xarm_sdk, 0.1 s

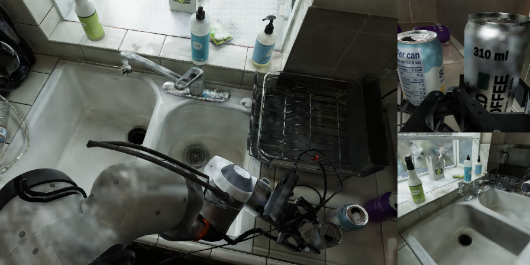R 351 -537 77, -28 -95 -16, -96 28 1, 58. Camera 184 -258 828, 45 13 -88, 27 -96 0
arm.set_servo_cartesian([350.6, -536.6, 76.8, 178.2, -80.7, -104.5])
arm.set_gripper_position(561)

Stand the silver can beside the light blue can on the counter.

arm.set_servo_cartesian([349.4, -536.3, 77.1, 178.1, -80.7, -104.4])
arm.set_gripper_position(845)
